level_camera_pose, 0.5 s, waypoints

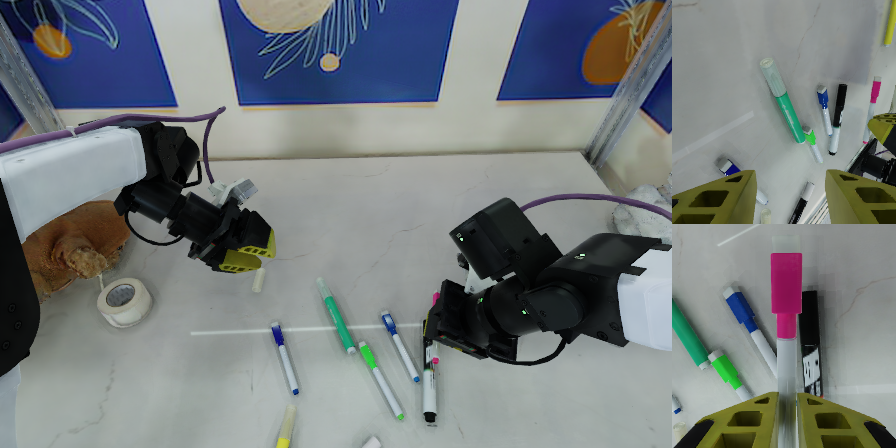R 139 489 254, -30 91 27, 91 37 -22, 8. L -109 453 359, 74 67 -6, 67 -74 -4, 34. Camera 560, 0 73 68, 100 0 0
R535622314470591527591537478008 L473613340574567494567426496034

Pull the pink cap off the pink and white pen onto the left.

R517615320434569530571571494000 L497611337590542492542409499041
